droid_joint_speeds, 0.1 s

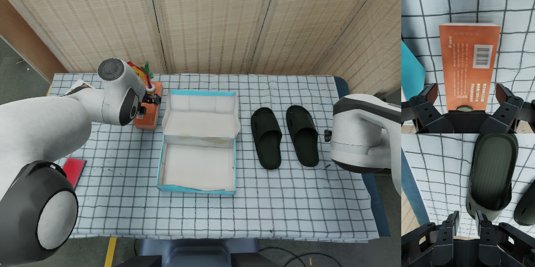R joints -45 13 23 -137 70 176 39, 512 -508 143, 51 -6 -86, -5 99 -9, 26. L joints 0 34 -6 -110 7 158 130, 685 186 86, 25 -2 -97, 9 100 0, 85. Camera 230 -35 861, 38 0 -93, -2 -100 -1

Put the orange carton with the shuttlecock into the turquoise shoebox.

[0.05, -0.08, -0.06, -0.04, -0.17, -0.04, 0.18, 0.69, 0.00, 0.00, 0.00, 0.00, 0.00, 0.00, 0.00, 0.00]
